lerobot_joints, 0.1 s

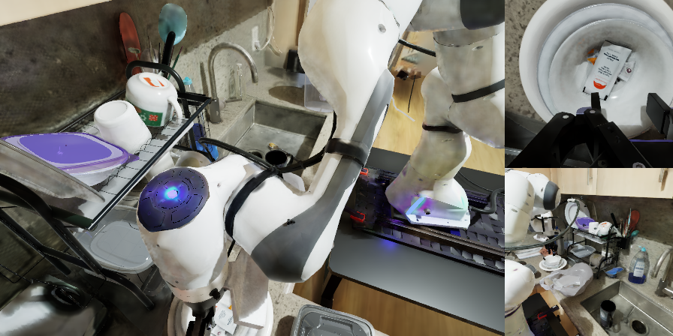R joints 29 35 24 -101 -21 131 50, 420 506 271, 1 -3 -100, -22 97 -3, 50. Camera 291 636 797, 25 -68 -69, -94 -34 0
{"j1.pos": 29.0, "j2.pos": 34.7, "j3.pos": 24.4, "j4.pos": -101.1, "j5.pos": -20.6, "j6.pos": 131.4, "j7.pos": 49.7, "grip.pos": 57}

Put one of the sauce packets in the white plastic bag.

{"j1.pos": 30.8, "j2.pos": 35.1, "j3.pos": 20.7, "j4.pos": -104.9, "j5.pos": -18.3, "j6.pos": 137.5, "j7.pos": 67.7, "grip.pos": 56}
